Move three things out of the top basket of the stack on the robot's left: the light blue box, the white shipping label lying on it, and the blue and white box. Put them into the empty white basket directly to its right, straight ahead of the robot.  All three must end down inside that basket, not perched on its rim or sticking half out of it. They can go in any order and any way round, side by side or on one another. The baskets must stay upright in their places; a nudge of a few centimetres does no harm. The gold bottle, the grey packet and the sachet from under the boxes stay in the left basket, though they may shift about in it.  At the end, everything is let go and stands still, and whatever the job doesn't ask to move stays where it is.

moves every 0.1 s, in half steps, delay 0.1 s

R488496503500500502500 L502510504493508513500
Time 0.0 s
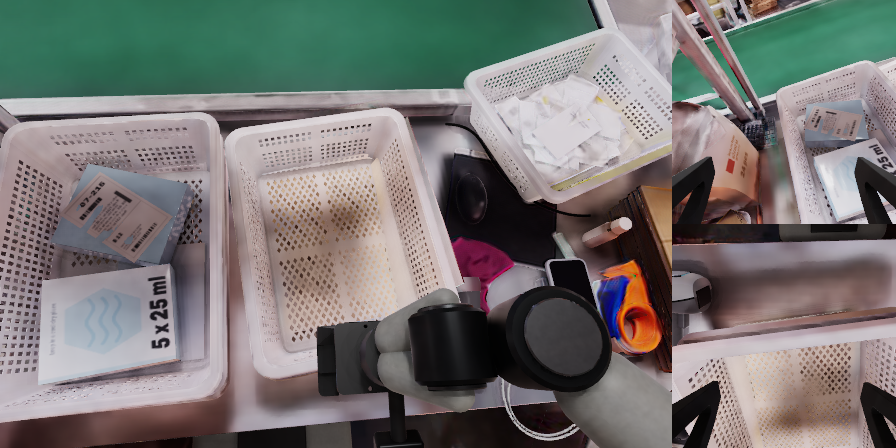C570 R521625253501600498400501493090e584560200 L408563240495540592597525495089e398554115

R477490506500498504500 L501522510484516529500
R453484510499496508500 L506540521470530550500e481420531
R439480515497496510500e477516536 L506554529463540563500e478396546
R418476519497496512494e468516547 L507570533458548567495
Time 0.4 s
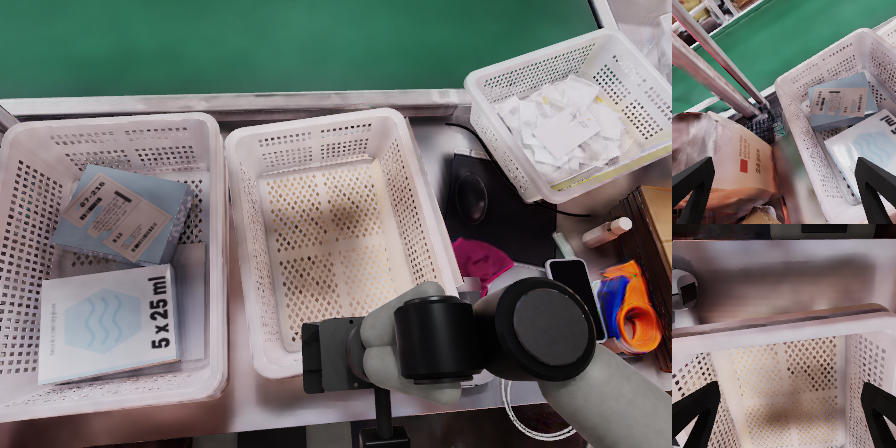C570 R513623253496600495400496491090e582564204 L409570243497552585582550472089e396544120

R413468531503496510494 L509576533459552563495
R407468530503496510495 L511578533461556559494
R406480518499496512500e455520554 L511578533461560555500
R406486518499496512500e451508554 L510580529461564553500
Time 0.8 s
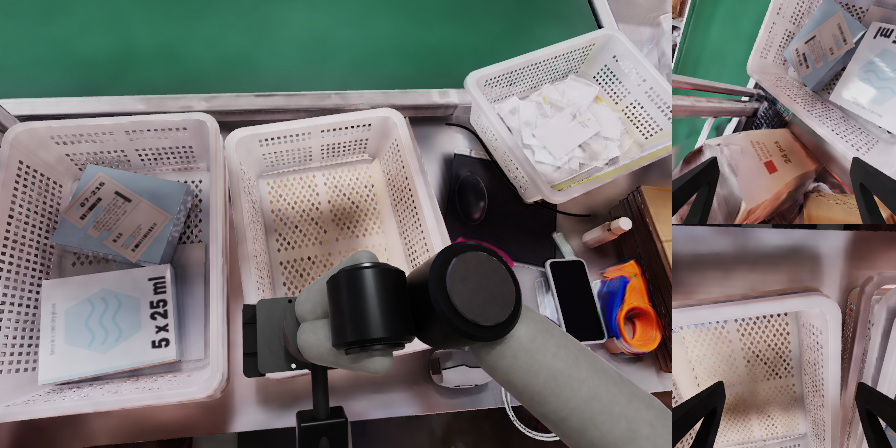C570 R496619257489599493401488489082e574569214 L411583250500571570539565434081e393527135

R405480528501496512500 L510582527460568551500e490446599
R401484528501496514495 L510584525460572545495e485464603
R402494520499496514495e442510549 L510586523461572539495
R406504518499496510495e440500545 L505594514461572535495
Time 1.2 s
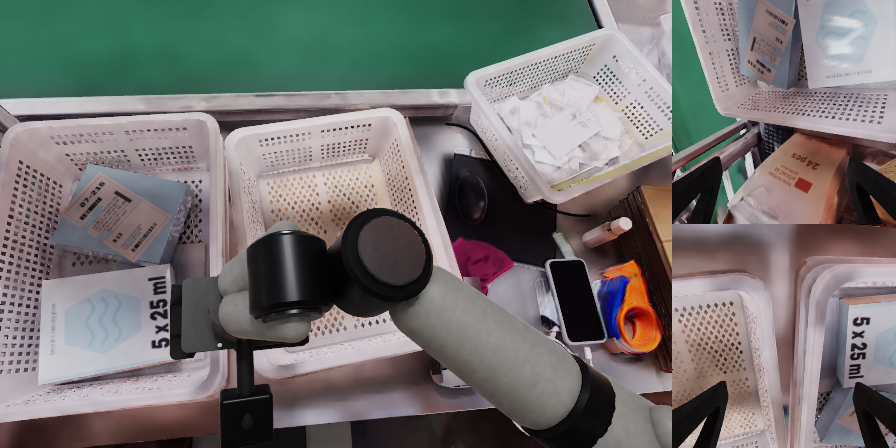C570 R477618261481598492403480487077e563572224 L413598256504587550481550415076e392517154

R406502524501496512500 L513586517463578531500
R402510522501496514500 L510582519466580527500e498508622
R404524514499494514500e435512533 L511584515466582523500e499522626
R415540509497496514495e440512527 L510588505465580515495
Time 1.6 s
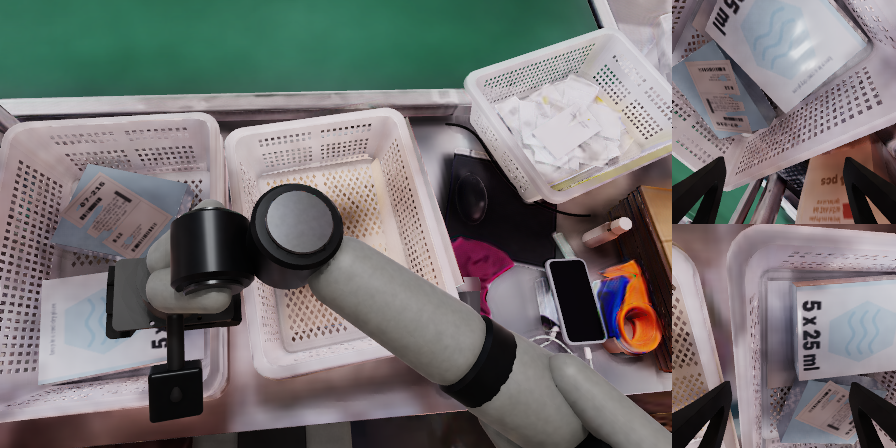C570 R459621265473596490405472485075e551576231 L415611261508596527430524433075e393516177

R427542514501496512495 L508590501465580511495
R443544511501496512500 L515572507475566506500
R456550500497496510500 L518562505480554502500
R474546500498498506500 L512552497486536499500
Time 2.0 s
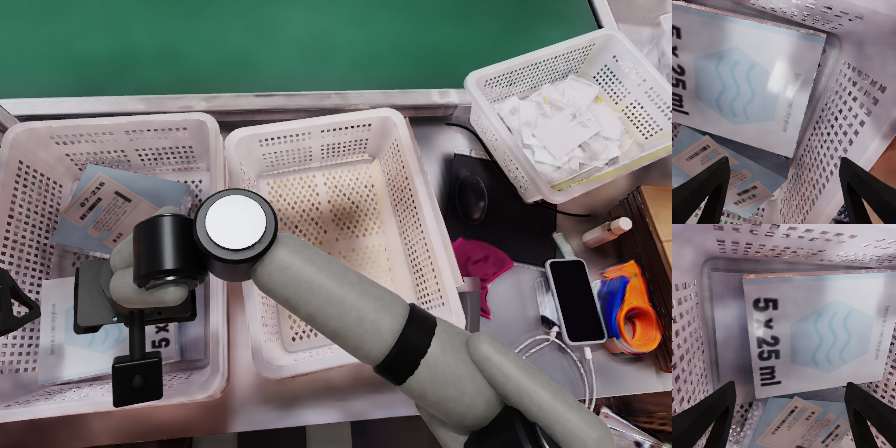C570 R448631266468594489408466482069e542580234 L416626260509600504405510470069e395522196

R484540501 L506544502492520499500
R490526499 L508528499494510499500
R494514501 L502518502
R498506502 L504508502
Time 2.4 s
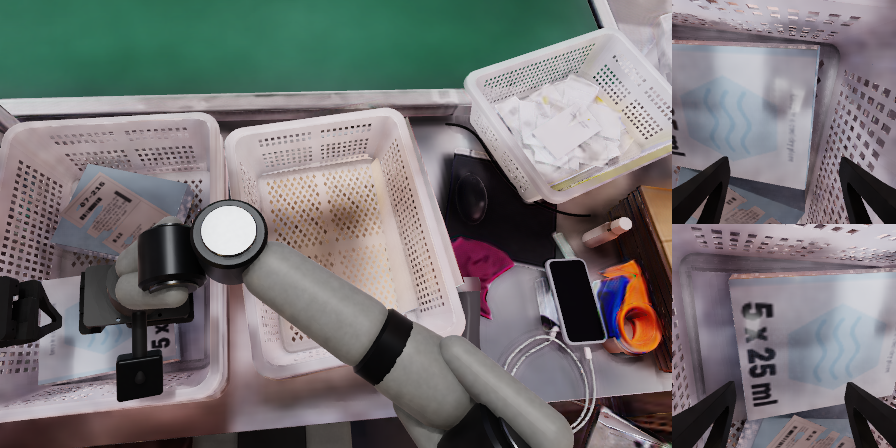C570 R446636267467594489408465482069e539584233 L416632260510600499403509477069e397526202

L502504504
L502504502
L502502502
hold
hold
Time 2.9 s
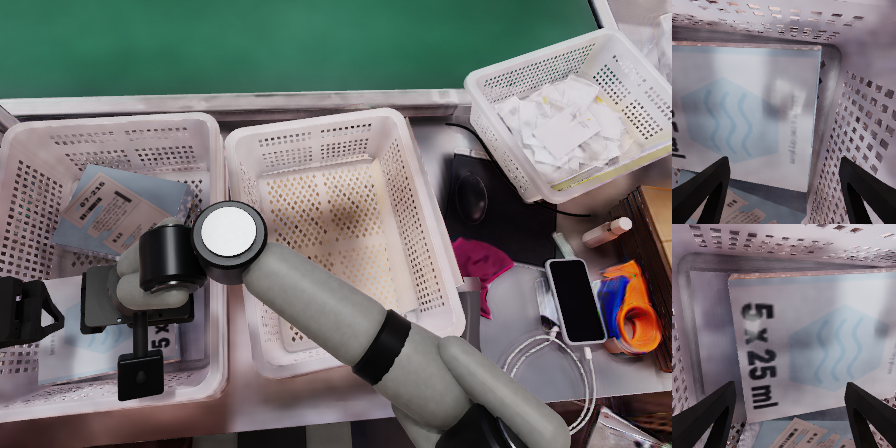C570 R446637267467594489408465482069e539584233 L417632261510600499403509477069e397527203

hold
hold
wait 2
R498514506 L498518504
R495530514 L499536506
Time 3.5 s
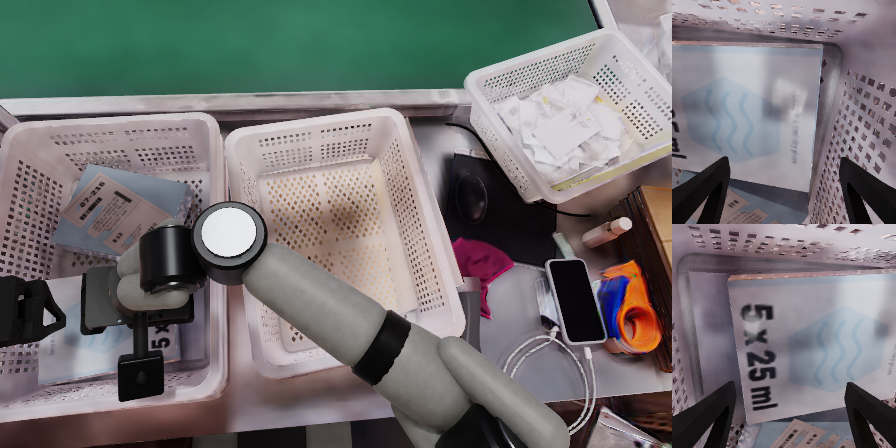C570 R446638267467594489408465482069e538585233 L416633261509600499403509478069e397528204

R497540512 L502546504
R499536508 L504542504
R498532504 L502534504
R500530502 L502532504
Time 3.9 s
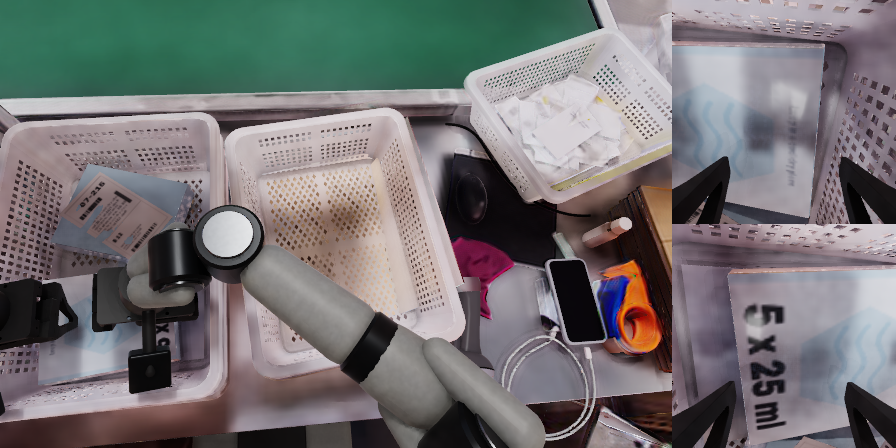C570 R445646268467594489408465482069e536588233 L416641262509600498403508478069e397532207

R500522502500500502500 L502526502
R498514502 L504520502502498498500
R496508504500502504500 L506510504502498496500
R496504504499502506500 L506506502502500494500
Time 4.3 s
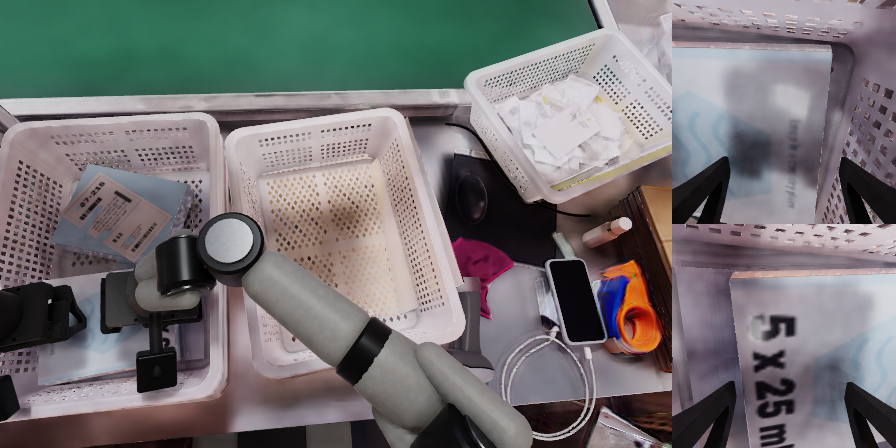C570 R445649268465593489409464481069e535590232 L417645262510599499403509478069e397535208

R490500501499502506500 L514502505502500494500
R482496498498500506500 L522502506502498494500
R476492498 L525502508502498494500
R474492498 L528502506
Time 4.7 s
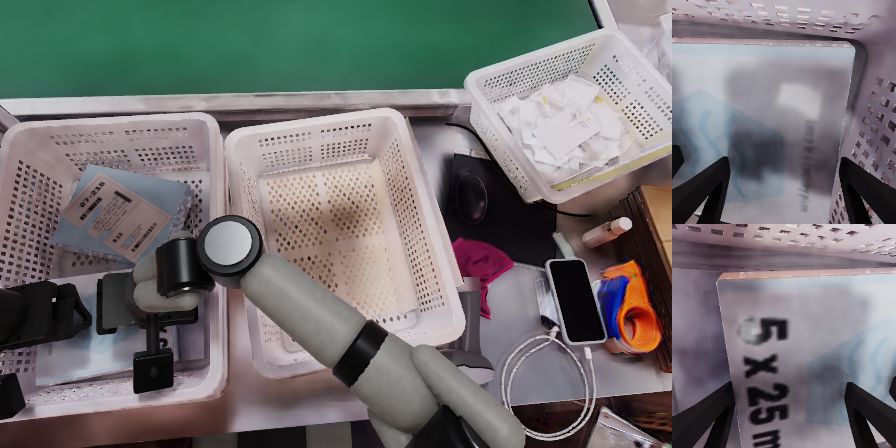C570 R442649268463592488410461482069e534591232 L418646263512599500403512478069e397535209

R482492498 L524502502
R488494499 L522502502
R488490499500502504500 L522500502501500494500
R488488497 L524498502501500492500
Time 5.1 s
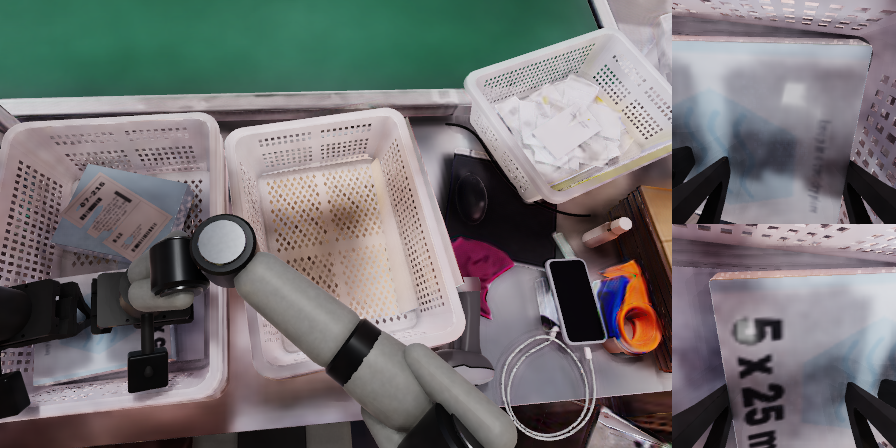C570 R442650268463592488410461482070e533591232 L418646263511599500403511478069e397536209

R488478497499500508500 L524490502501500490500
R486468497499500508500 L526482500501500488500
R484450497497500508500 L524466502501500490500
R484438499497500508500 L524452502501500492500
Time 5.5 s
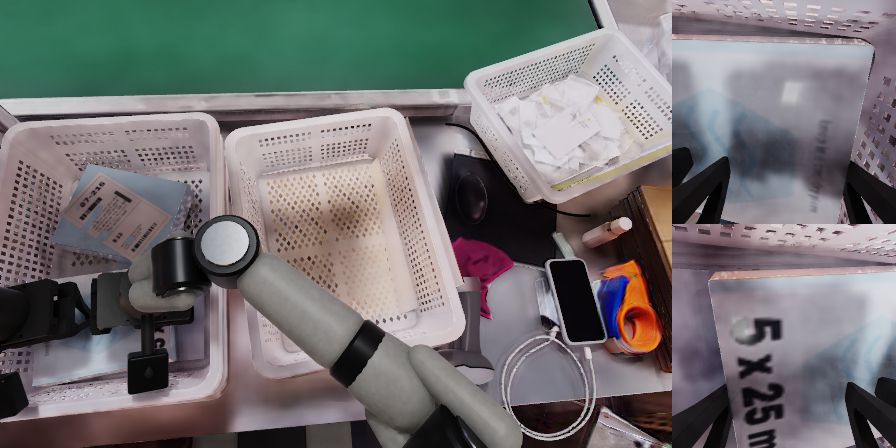C570 R442647267462591487410460483070e534590232 L418644263514599500404513477069e397534208

R486428503 L526438504502500494500
R484424501 L526434502502502494500
R484422499 L526434500501502494500
R484422499 L524436500501502494500
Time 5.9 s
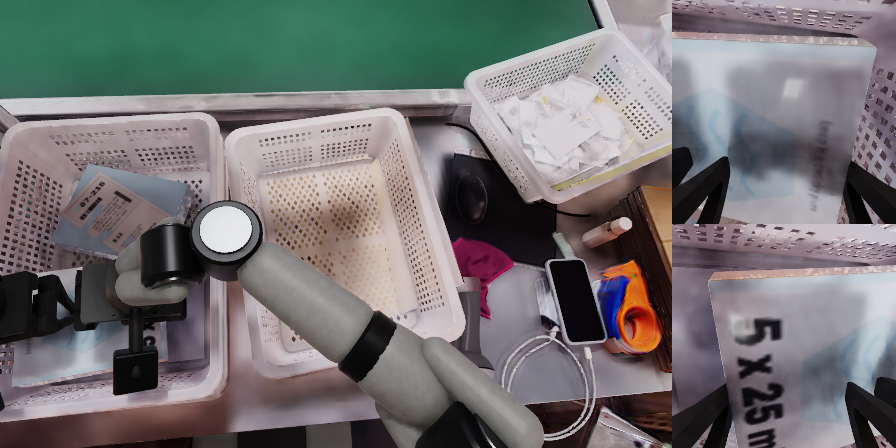C570 R442636267461591487410459483070e536587233 L418633263513599501404513477070e397529204

R486446499 L526458500501502492500
R486468499 L526480500501502492500
R486482495 L528494498499500492500
R486484495 L528494498499500492500
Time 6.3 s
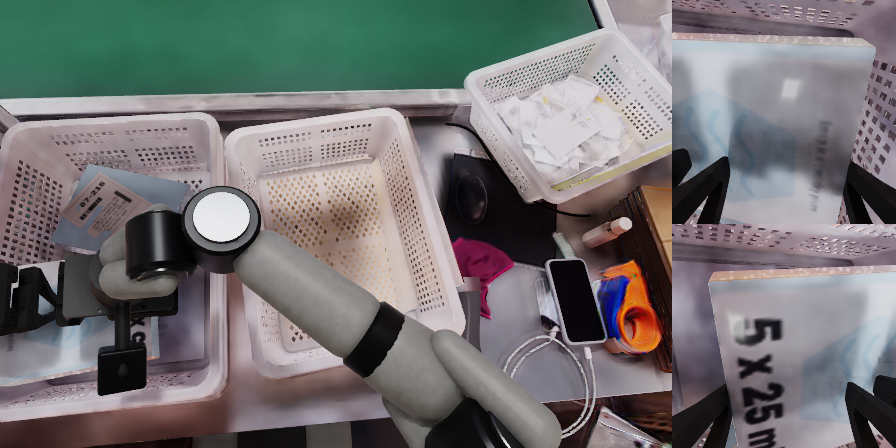C570 R442631268461591488410459483070e537584234 L418628264513599502404513477070e397526202

R487484493 L526494498499502494500
R485484493 L526496498499502494500
R487486493 L524496500501502494500
R486486495 L524496500501502494500
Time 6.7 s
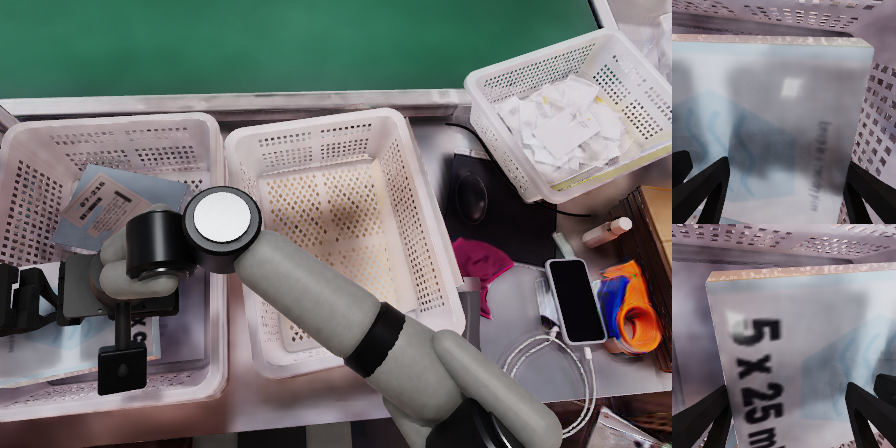C570 R442631268461591488410459483070e537583234 L419628263514599501404514477070e397526202

R484486495 L524496500501502494500
R484486495 L524496500501502494500
R485486493 L524496500501502494500
R487486493 L524496500501502494500
R486486495 L524496500501502494500
R484486495 L524496500501502494500
R485486493 L524496502501502494500
R486470495500498502500 L526480502501502492500
R488452495500498498500 L528466500501502488500
R506426501502498494500 L546440506503500484500
R526410504505498492500 L563422513504500480500
R573430514505500492500 L610436523503502482500
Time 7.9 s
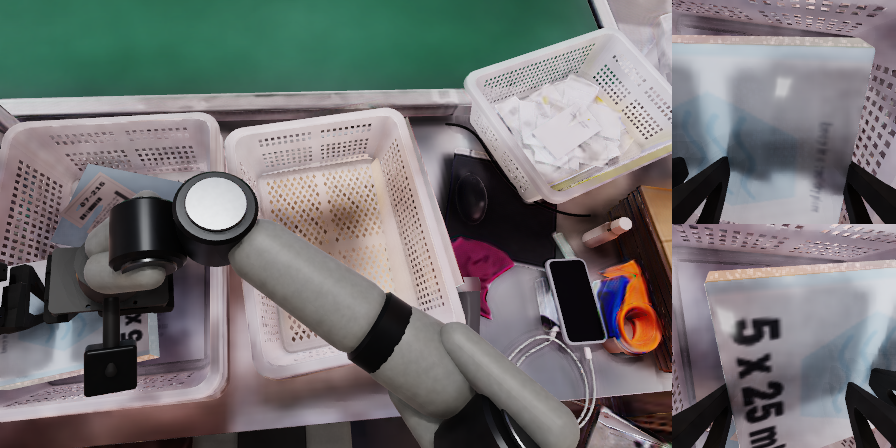C570 R445621268466593488408465482070e541577235 L422621263519598501405519476070e398524202

R608452525504500496500 L648456532505504486500
R636484529500500496500e583440473 L676480531503506488500
R638496528e577444468 L676488529503506490500
R632490527500500500500 L668490530503504490500
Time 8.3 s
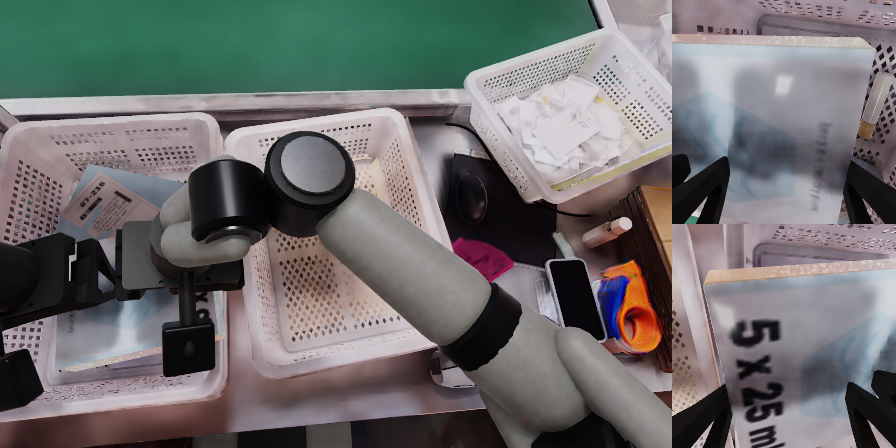C570 R471616275471595491407469482070e554568231 L448616270524597504406524477070e404522207

R630494525 L666494528503504492500
R628494527500500502500 L666496528503502492500
R626494527500500504500 L664498528501502492500
R622506524500500504500 L660508527501502492500
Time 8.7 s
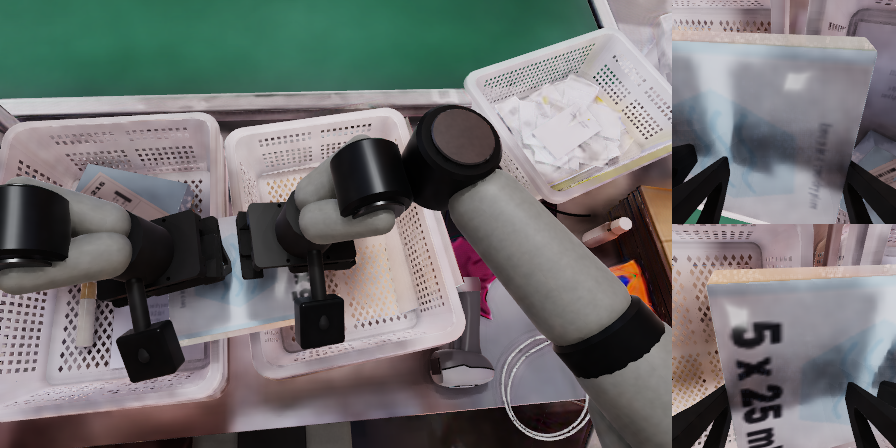C570 R500617281474596492406473481070e563562226 L476616277526596505406526478070e416526218

R620518524500500502500 L658518527501502492500
R595562516 L633560517501502492500e584558551
R573598510 L611594511501502494500e580576547
R530626497496500506500 L570618502
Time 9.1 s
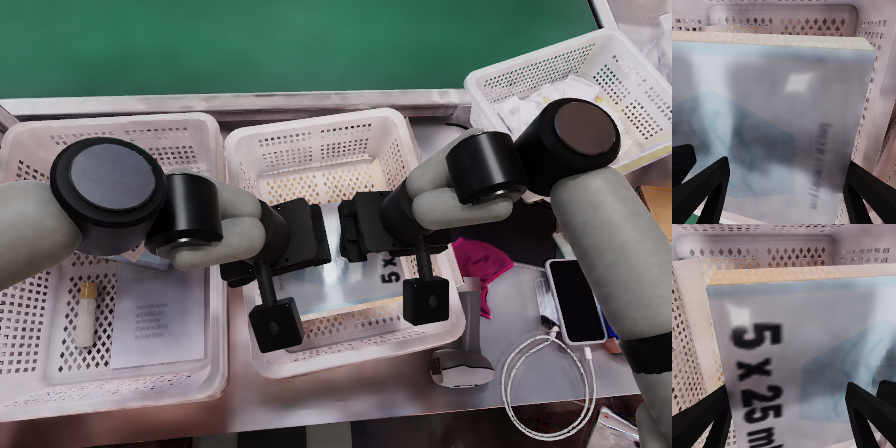C570 R523626287475597495405475481070e566568223 L500626283529596506407530478070e429536227

R503632490496500506500 L543622496
R483616491495498508500 L520610496
R478592494497496508500 L518596496
R478568498499498508500 L518576496
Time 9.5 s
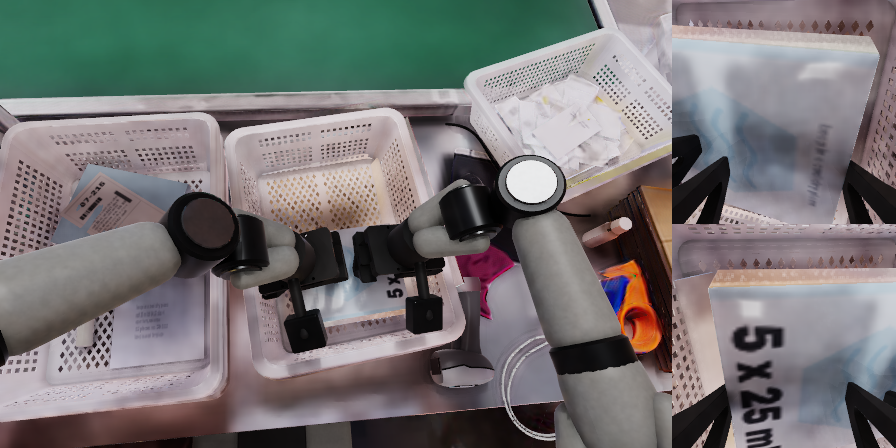C570 R526650286476597493405475482070e562583222 L503649283528596506406529479070e437551232

R478558498499498508500 L518564496
R476546496497498508500 L516548495
R476534496498498506500 L516536495
R478520498499498508500 L516520495
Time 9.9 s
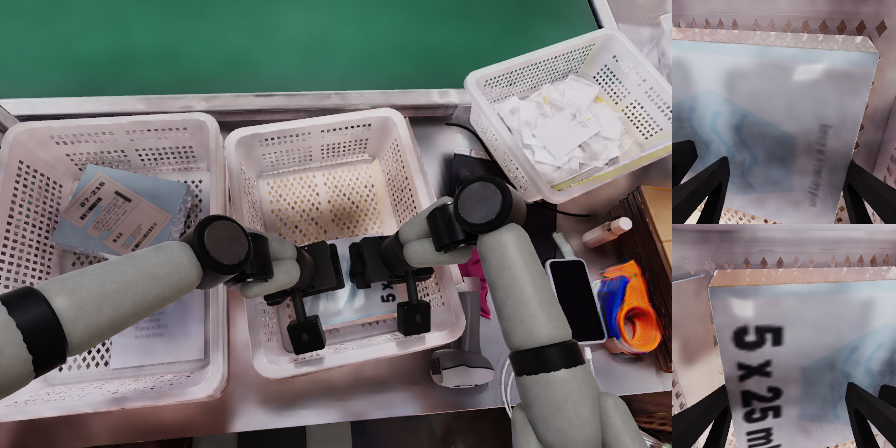C570 R526660286476597493405475482070e558589222 L503661283528596506407528478070e440560232

R480514496499498508500e502488504 L518512496
R482510495500498504500e509474507 L516508495
R488504499500500500500 L516506495500502498500
R499498506 L509506491498502500500
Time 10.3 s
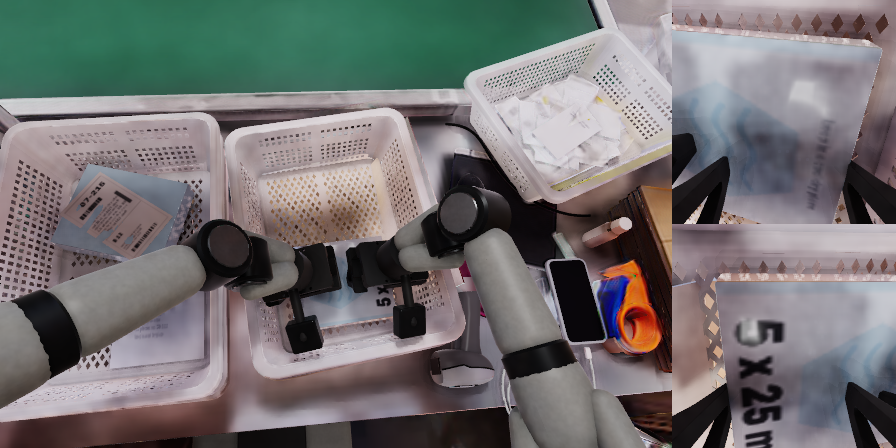C570 R526663286476597493405475482070e558588223 L502663283527596506407528478070e440562232

R510502505500498498500 L495508490498502502500
R514500505500498496500e505466510 L483508491498502506500
R520500506502500494500e509456513 L477508490497502508500
R517494507 L481506492499500506500
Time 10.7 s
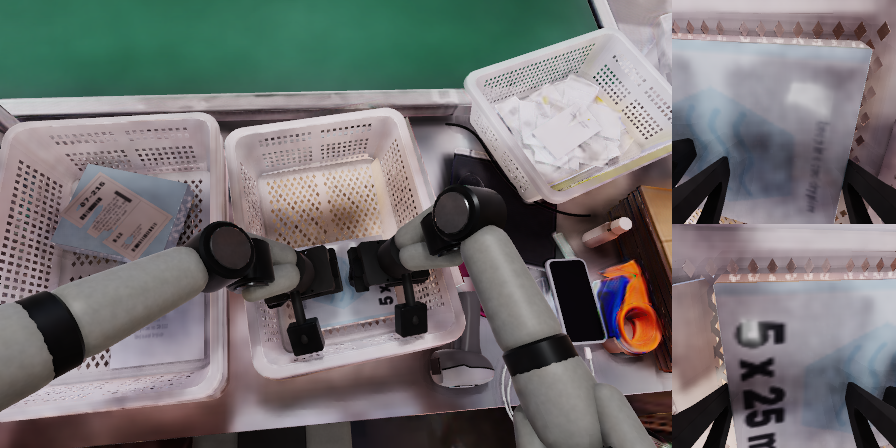C570 R527664286477597493405476480070e558586224 L502664282527596505406528479070e441562232

R515496507 L486504497
R510500503 L490502501
R510502501 L488504503
R510502501 L488504503
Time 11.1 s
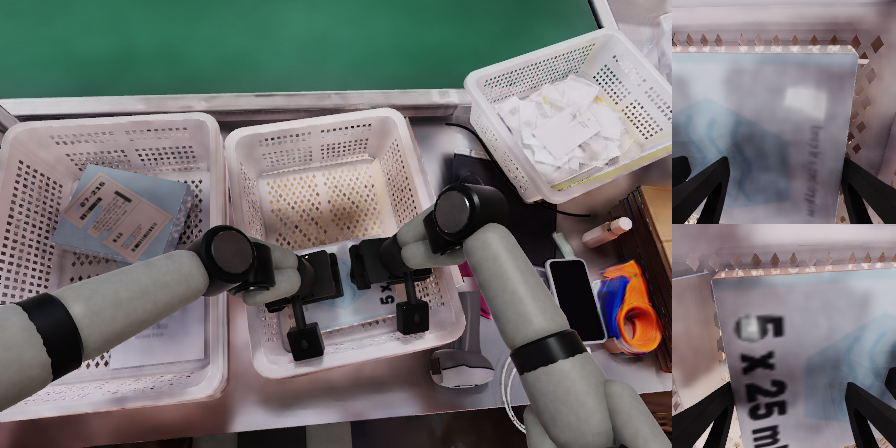C570 R527663287477597494405477480070e559583224 L503664280527596504406528480070e440562232

R510502501 L486504503
R508500501 L488502503
R508500501 L492502503
R506500501 L496502502
